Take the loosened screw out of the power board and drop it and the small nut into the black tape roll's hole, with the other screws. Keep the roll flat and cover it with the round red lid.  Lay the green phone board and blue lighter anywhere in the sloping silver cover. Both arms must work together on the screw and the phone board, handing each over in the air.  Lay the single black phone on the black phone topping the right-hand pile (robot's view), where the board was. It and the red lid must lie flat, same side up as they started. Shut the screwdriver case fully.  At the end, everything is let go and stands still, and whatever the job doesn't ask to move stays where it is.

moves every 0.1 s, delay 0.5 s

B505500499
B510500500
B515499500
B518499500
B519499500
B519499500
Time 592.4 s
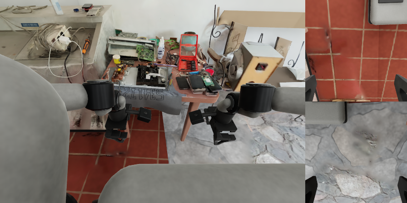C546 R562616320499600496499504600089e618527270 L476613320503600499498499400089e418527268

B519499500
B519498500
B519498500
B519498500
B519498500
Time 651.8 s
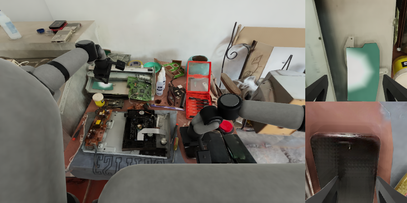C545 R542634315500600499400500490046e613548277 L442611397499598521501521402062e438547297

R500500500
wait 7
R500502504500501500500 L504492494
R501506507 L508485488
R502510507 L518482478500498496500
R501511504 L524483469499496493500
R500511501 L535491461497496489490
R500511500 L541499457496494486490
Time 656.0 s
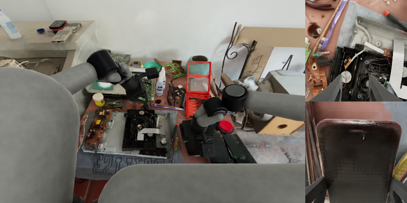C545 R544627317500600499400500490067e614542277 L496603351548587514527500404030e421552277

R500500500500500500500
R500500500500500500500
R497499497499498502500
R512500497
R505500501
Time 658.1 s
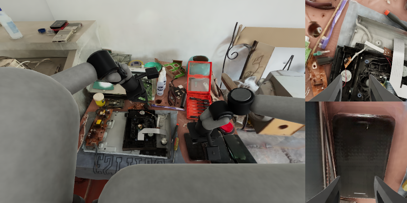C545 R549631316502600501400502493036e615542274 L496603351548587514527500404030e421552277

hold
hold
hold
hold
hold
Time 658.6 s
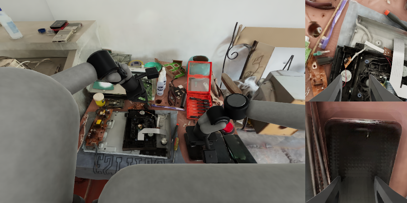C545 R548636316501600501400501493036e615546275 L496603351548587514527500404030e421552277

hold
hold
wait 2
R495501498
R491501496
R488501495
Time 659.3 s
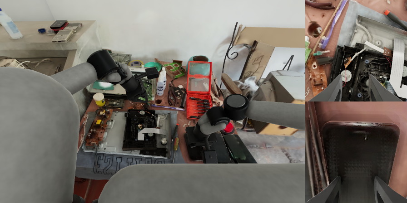C545 R548636315501600500400501493036e614545275 L496603351548587514527500404030e421552277

R486500492
R483500490
R483500488
R486499488498498502500
R492500489498498501500
R498492494498499501506
R501485497498499501506
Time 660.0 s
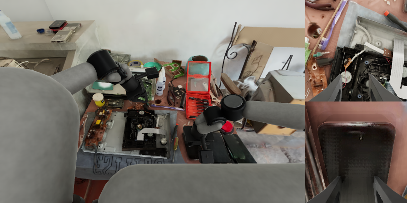C545 R546636316503600502400503494035e614546276 L496603351548587514527500404030e421552277

R502480501498499501539
R506478506500500500536
R503484505501500500522
R501490502501499500505
R499495499
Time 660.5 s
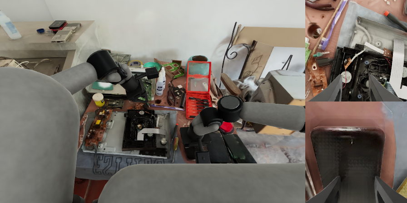C545 R542635314501600501400501493038e613547277 L496603351548587514527500404030e421552277

R499496499
R500500500500500500500
hold
hold
hold
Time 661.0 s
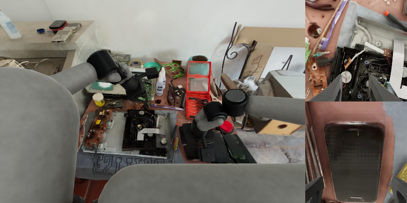C545 R544630315501600500400501493075e614543277 L496603351548587514527500404030e421552277

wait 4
R499504502500499500500
R499509503499497501500
R500512503
R500512503
R499511501
R500511501
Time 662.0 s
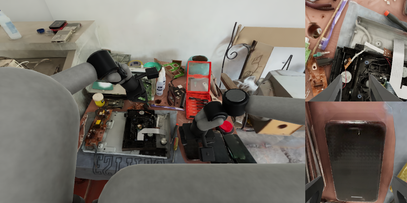C545 R544630315501600500400501493075e614543276 L496603351548587514527500404030e421552277

R501512501
R500512501
R500508500
R500503500
R500502500500500500475
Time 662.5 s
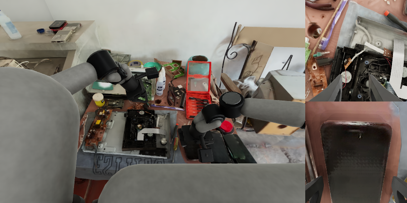C545 R544635316501600500400501491075e613546278 L496603351548587514527500404030e421552277

R500502500500500500475
R500502501500500500483
R500501501500500500483
R500501501500500500483
hold
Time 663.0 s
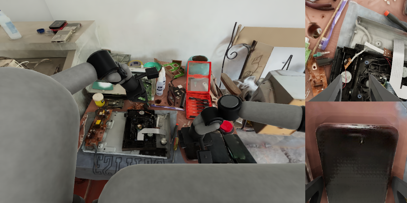C545 R544638316501600500400501491071e613548278 L496603351548587514527500404030e421552277

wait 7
R500499500
R500496500
R500496500
R499497500
R498497500
R499497500
R499497500
R499497500
hold
hold
hold
hold
hold
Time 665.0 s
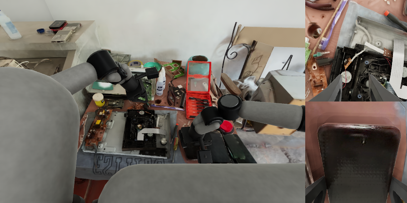C545 R544637316501600500400501491067e613548278 L496603351548587514527500404030e421552277

hold
R500489500
R500478500
R500469501
R501467502
R508469502
R514472501
R528485498501499499490
R535495496500498499490
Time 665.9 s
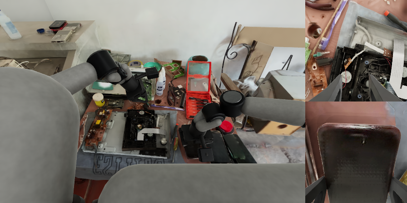C545 R544632315500600499400500491067e613544277 L496603351548587514527500404030e421552277

R541501496500499498490
R541501497501499497490
R542501496500498497490
R541501495
R541502496500499498490
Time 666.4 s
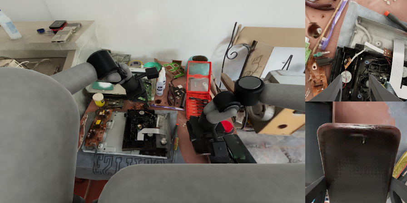C545 R550620313500600498401500489067e616533272 L496603351548587514527500404030e421552277

R543502496500499497490
R543504494499499498490
R543504494499499498490
R532512496
R519519498
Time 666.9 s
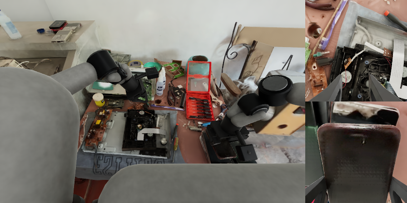C545 R569619310503600498401503485067e620525263 L496603351548587514527500404030e421552277

R508519499
R503515501
R502511501
R502510501
R503507501
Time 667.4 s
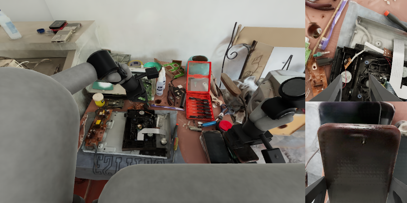C545 R586622308506600497402506482067e621520257 L496603351548587514527500404030e421552277

R503505501
R503504501
R503504501
R502502500
hold
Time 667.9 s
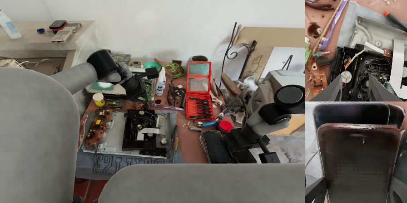C545 R587627308506600497402505482067e621523258 L496603351548587514527500404030e421552277

hold
R501500500500499500507
hold
hold
hold
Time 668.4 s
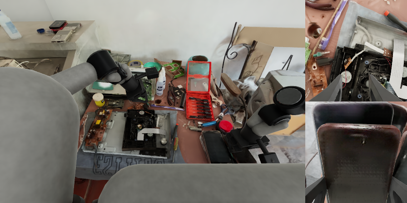C545 R587628308506600497402505483067e621524259 L496603351548587514527500404030e421552277

hold
R500500500500500500514
R500500500500500500511
R500500500500500500506
hold
